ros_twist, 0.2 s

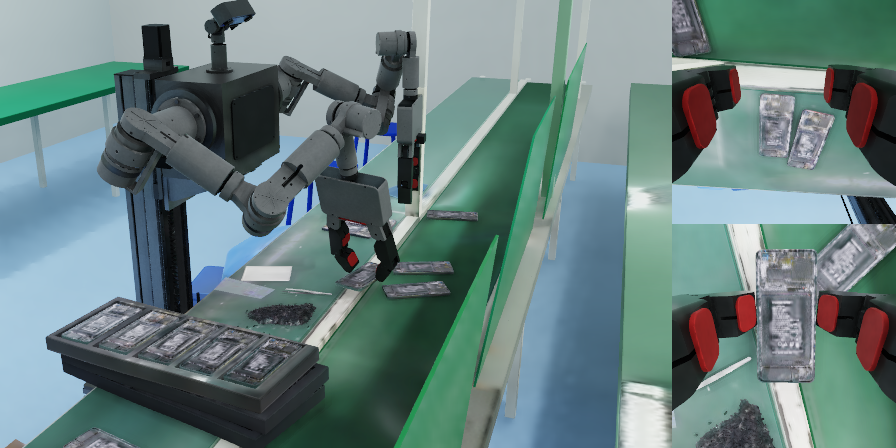R 403 -24 56, 6 31 -95, 97 -24 -2, 53. L 387 442 120, 2 1 -100, 3 -100 -1, 106. Camera 943 -1739 836, -32 88 -34, 94 34 0

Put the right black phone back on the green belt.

right_twist: {linear: {x: 0.204, y: -0.143, z: 0.003}, angular: {x: -0.01, y: 0.00, z: -0.60}}
right_gripper: {position: 0.042}
left_twist: {linear: {x: 0.000, y: 0.000, z: 0.000}, angular: {x: 0.00, y: 0.00, z: 0.00}}
left_gripper: {position: 0.106}
